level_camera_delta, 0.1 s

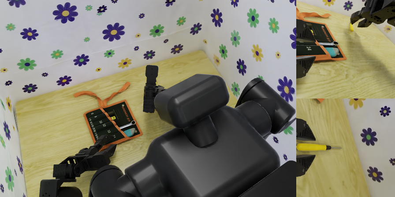R 33 1054 824, 5 68 73, 100 0 -8, 29. L -144 1048 543, 42 52 74, 28 71 -65, 28. Camera 1108, 0 81 59, 100 0 0

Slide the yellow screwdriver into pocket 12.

R501497504501501499501 L500500500500500500501
